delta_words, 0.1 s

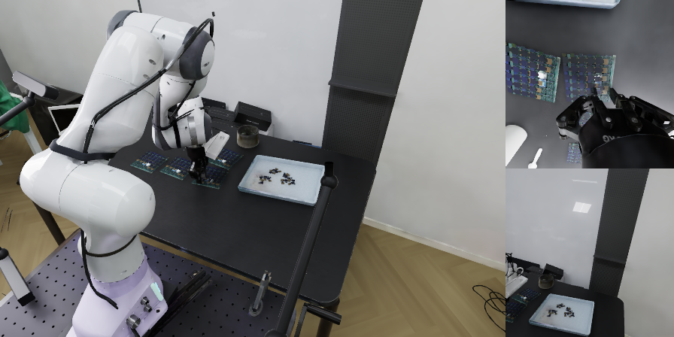R -210 844 986, 0 100 0, -29 0 -96, 34. Camera 862, -1 63 78, 100 1 0

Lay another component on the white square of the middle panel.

R left 1 down 2 tipaway 0 open 1
